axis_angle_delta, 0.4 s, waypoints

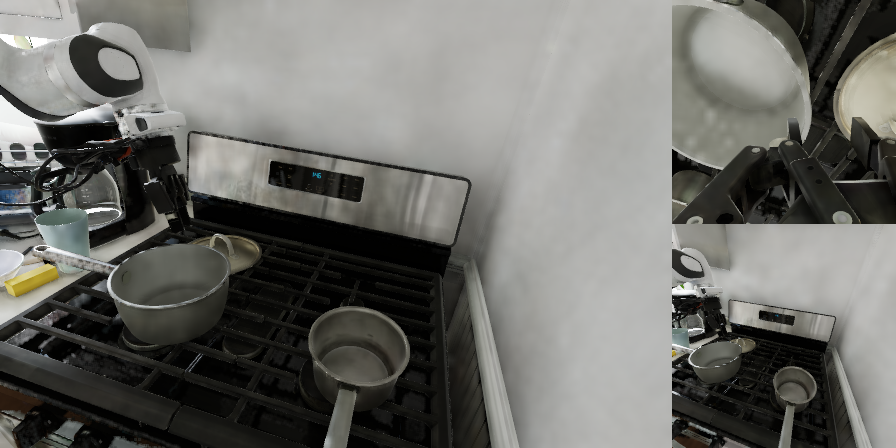R 536 -102 173, -3 -34 -94, 84 51 -21, 42. Camera 123 -601 486, 83 34 -43, 42 -90 11

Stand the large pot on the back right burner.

position: 0.3 -2.7 -6.1; rotation: 0.82 0.27 -0.50 0.4; gripper: 4.2
